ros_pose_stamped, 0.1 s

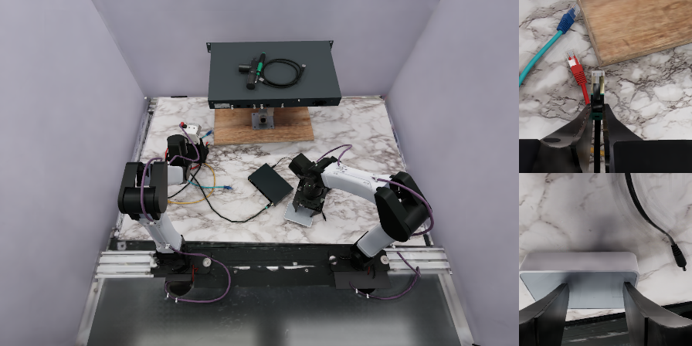R 177 -134 36, 5 -1 -100, -36 -93 0, 50. L 435 255 53, 85 -32 -42, -27 -95 17, 10. Camera -171 38 933, 49 -1 -87, -1 -100 0
right_pose: {position: {x: 0.1768, y: -0.1336, z: 0.0358}, orientation: {x: 0.983, y: -0.182, z: 0.024, w: 0.003}}
right_gripper: {position: 0.0504}
left_pose: {position: {x: 0.4355, y: 0.2547, z: 0.0531}, orientation: {x: 0.840, y: -0.074, z: 0.517, w: 0.145}}
left_gripper: {position: 0.0099}

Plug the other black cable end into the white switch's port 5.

right_pose: {position: {x: 0.1788, y: -0.1376, z: 0.0278}, orientation: {x: 0.983, y: -0.182, z: 0.023, w: 0.008}}
right_gripper: {position: 0.0500}
left_pose: {position: {x: 0.4375, y: 0.2545, z: 0.0593}, orientation: {x: 0.837, y: -0.076, z: 0.523, w: 0.145}}
left_gripper: {position: 0.0000}
